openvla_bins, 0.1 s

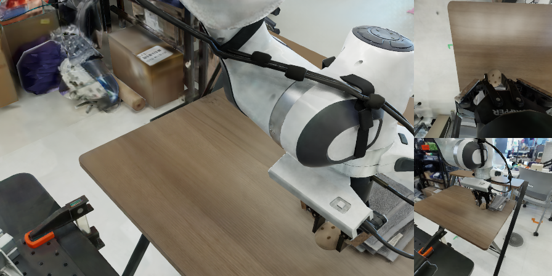R 194 152 712, 0 77 64, -66 -48 58, 42. Camera 629, 0 -78 -63

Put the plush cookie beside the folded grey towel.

128 133 132 128 128 128 6
